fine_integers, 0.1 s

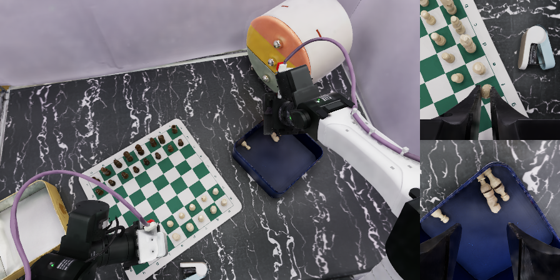R 434 -235 92, 49 -4 -87, -12 -99 -3, 54. L 197 106 82, 2 -82 -57, -100 0 -2, 11. Camera 144 2 754, 39 -7 -92, -18 -98 0
43429,-23532,9167,30263,-1947,7986,5397,19717,10617,8245,16416,-16538,8792,1093

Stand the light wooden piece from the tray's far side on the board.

43480,-23784,6153,29825,-2630,8117,5494,19500,10832,7276,16539,-16359,8619,0
